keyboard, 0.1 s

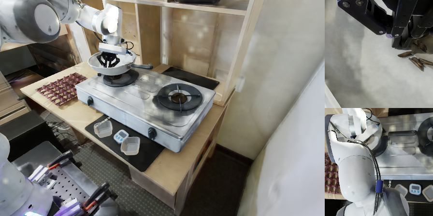R -335 471 896, -30 95 -10, 92 31 25, 11. Camera 624, 0 65 76, 100 1 0

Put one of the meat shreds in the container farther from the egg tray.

> z6
